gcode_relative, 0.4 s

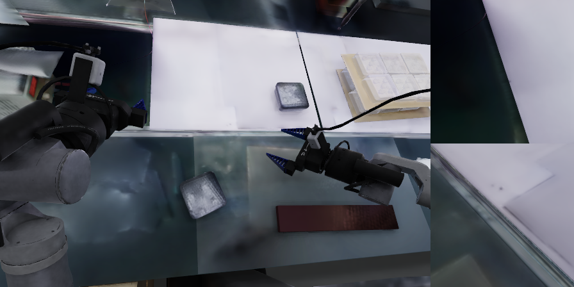R 397 -118 65, 55 71 -44, 79 -61 -1, 103. L 442 327 226, 81 -19 -56, -24 -97 -1, 103. Camera 144 204 696, 36 -18 -92, -6 -98 17

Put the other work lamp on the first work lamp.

T1 G91 G1 X-28.0 Y34.8 Z-0.9 A-0.4 B0.0 C15.1 S103.4
